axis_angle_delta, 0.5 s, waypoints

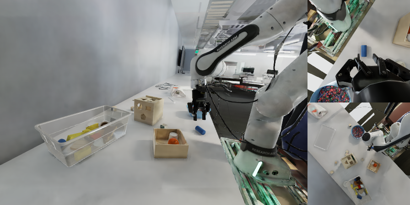R 248 -101 76, -17 24 -96, 82 57 0, 55. Camera 328 621 358, 25 -93 -29, -96 -28 6

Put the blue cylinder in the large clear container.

position: -1.2 1.5 -5.9; rotation: 0.37 0.38 -0.85 0.6; gripper: 5.6
